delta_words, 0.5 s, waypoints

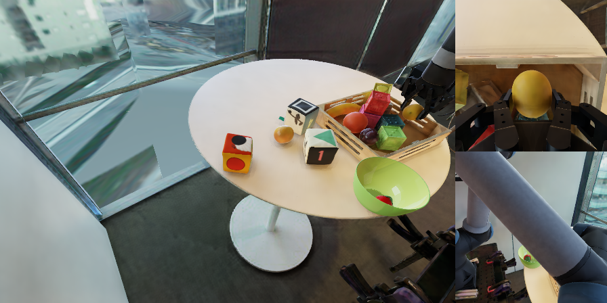R 602 423 589, 0 100 0, 40 0 -92, 46. Camera 501, 0 72 69, 100 0 0

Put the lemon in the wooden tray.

R left 1 down 26 tipaway 0 close 39
